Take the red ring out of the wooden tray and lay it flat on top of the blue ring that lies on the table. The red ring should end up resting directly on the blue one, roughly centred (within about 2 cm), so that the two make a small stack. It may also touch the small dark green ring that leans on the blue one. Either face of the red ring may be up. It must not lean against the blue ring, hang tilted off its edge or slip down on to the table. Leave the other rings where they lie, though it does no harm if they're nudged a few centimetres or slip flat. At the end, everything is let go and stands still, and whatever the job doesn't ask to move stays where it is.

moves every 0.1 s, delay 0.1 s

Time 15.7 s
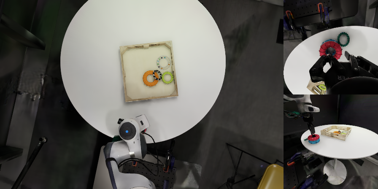C586 R484858231500600501407500536055e500719140

R499452498
R498447499
R497452499498499501532
R496459498497499501532
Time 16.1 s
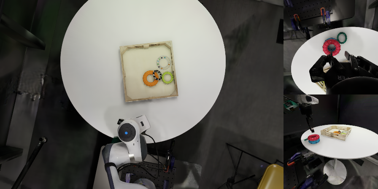C586 R485846231502600502407501537056e501719130

R495471498497499502530
R494480498497499502522
R494488499497499502513
R493493499496499502500
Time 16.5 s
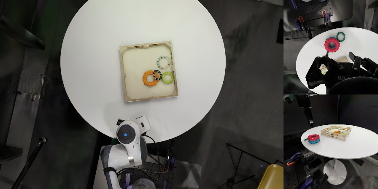C586 R485838231502600503407501537085e502720123

R493496499496499502500
R493496499496499502500
R493496500497499502500
R493496500497499502500
